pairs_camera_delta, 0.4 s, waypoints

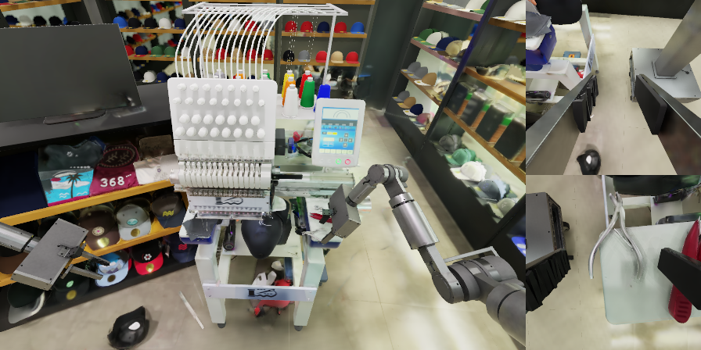R 223 203 915, -38 69 61, 11 -62 77, 82. L -464 271 718, 74 52 42, 0 63 -78, 35. Base. Camera 766, 1 -78 -63

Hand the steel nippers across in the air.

R: position x=+4 y=+7 z=+9 rotation rx=+0.1 ry=-0.1 rz=-0.1 grip=-1 | L: position x=+0 y=+0 z=+0 rotation rx=-0.1 ry=+0.0 rz=+0.0 | base forward=+0 left=+0 turn_left=+0.0
